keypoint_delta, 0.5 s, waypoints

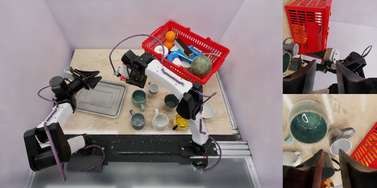R 2 685 439, -14 96 25, 28 -20 94, 30. L -226 602 442, 61 7 79, -5 -99 13, 36. Camera 855, 0 88 48, 100 0 0

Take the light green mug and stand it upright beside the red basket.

R500501501500499502501498502 L500500500500504499500496500
